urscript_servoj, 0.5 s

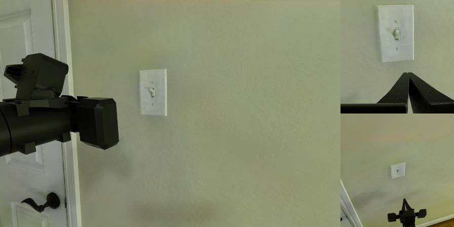R joints -10 91 72 24 -17 3, 509 -37 363, 99 13 8, 13 -99 -3, 0. Camera 333 -313 393, 80 59 -12, 59 -81 1
servoj([-0.1729, 1.5880, 1.2519, 0.4228, -0.3010, 0.0517])
rq_move(255)

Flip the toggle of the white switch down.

servoj([-0.1870, 1.7986, 1.3796, 0.7230, -0.3419, 0.1234])
